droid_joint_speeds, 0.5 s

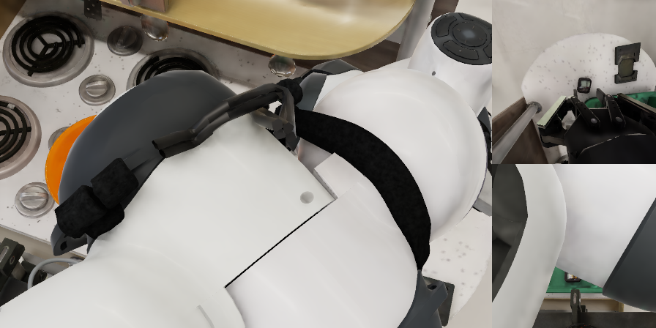R joints -33 67 15 -83 -25 147 -94, 643 -228 40, 1 1 -100, -100 5 -1, 50. Camera 153 -209 954, 44 18 -88, 38 -93 0

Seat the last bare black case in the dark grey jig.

[0.00, 0.01, 0.00, 0.00, -0.02, 0.01, 0.02, 0.42]
